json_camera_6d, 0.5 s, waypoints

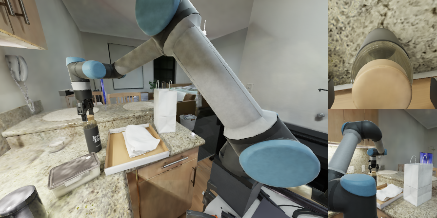R -422 47 583, -1 96 29, -27 -29 92, 85. Camera 323, 1 -96 -29
{"arm": {"position": [-0.422, 0.047, 0.583], "rotation": [-0.963, 0.070, -0.261, -0.270, -0.286, 0.919], "gripper": 0.085}}

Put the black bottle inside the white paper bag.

{"arm": {"position": [-0.422, 0.050, 0.583], "rotation": [-0.963, 0.071, -0.262, -0.271, -0.286, 0.919], "gripper": 0.085}}
